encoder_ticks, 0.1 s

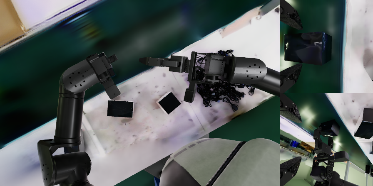R joints 0 -45 26 -125 68 -16 25, 420 -30 199, 60 70 -39, 3 47 88, 92. L joints -49 26 -51 -72 -71 -52 -67, 522 129 41, 26 0 -96, 0 100 0, 92. Camera 292 55 890, 3 -2 -100, -48 -88 0
2052,1540,2341,625,2817,1868,2338,92,1495,2340,1467,1227,1240,1453,1288,92

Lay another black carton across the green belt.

2052,1540,2341,625,2817,1868,2338,92,1493,2348,1477,1208,1266,1445,1258,92
